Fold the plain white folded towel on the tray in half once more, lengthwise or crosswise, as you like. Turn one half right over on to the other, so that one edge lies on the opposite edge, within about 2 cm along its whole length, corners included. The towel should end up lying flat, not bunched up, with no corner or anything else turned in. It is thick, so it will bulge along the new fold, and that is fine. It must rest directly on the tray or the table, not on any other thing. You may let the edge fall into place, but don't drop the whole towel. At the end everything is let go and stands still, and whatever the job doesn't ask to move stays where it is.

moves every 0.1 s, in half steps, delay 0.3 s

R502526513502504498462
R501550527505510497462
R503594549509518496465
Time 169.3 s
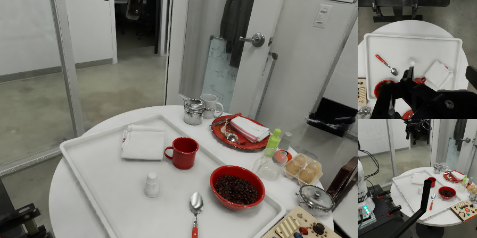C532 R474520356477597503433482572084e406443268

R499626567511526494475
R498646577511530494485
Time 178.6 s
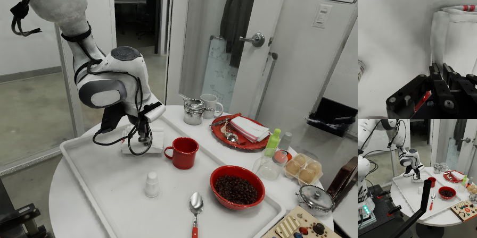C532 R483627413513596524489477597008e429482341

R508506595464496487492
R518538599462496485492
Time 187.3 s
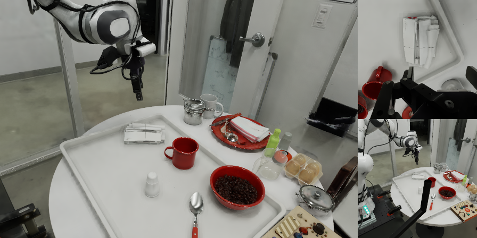C532 R472601446516598509487493599085e409487346

hold
hold
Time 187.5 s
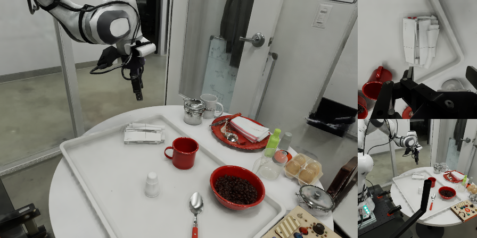C532 R472601446516598509487493599085e409487346

hold
hold
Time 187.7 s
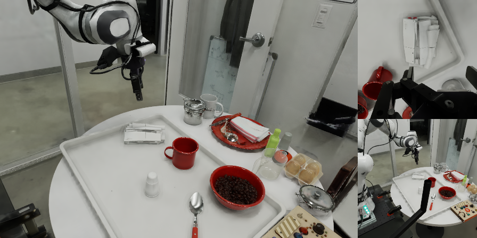C532 R472601446516598509488493599085e409487346

hold
hold
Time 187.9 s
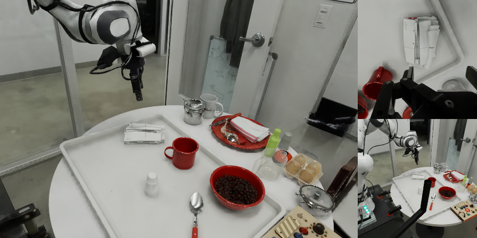C532 R472602446516598508488494599085e409487346

done
